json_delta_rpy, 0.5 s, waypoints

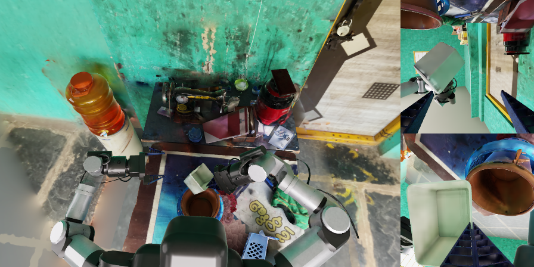R 347 -58 265, 1 64 -77, -72 -52 -45, 2. L 428 142 288, 17 -95 -24, 99 17 0, 103. Camera 25 -50 1274, 50 3 -87, 4 -100 -1

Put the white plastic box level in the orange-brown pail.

{"right": {"position": {"x": -31.5, "y": -8.2, "z": -15.0}, "rotation": {"roll": -23.7, "pitch": -13.6, "yaw": 22.6}, "grip": 0.00}}
